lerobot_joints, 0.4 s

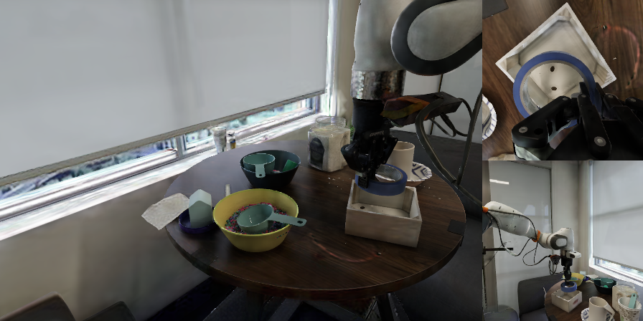R joints 1 -5 8 -120 0 115 25, 519 88 111, 0 1 -100, 26 97 1, 13. Camera 291 621 393, 69 -61 -38, -68 -73 -7
{"j1.pos": 1.4, "j2.pos": -5.0, "j3.pos": 7.9, "j4.pos": -120.0, "j5.pos": 0.5, "j6.pos": 115.2, "j7.pos": 25.0, "grip.pos": 15}

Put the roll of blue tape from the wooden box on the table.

{"j1.pos": 1.5, "j2.pos": -4.8, "j3.pos": 8.2, "j4.pos": -119.4, "j5.pos": -0.4, "j6.pos": 114.4, "j7.pos": 26.1, "grip.pos": 0}
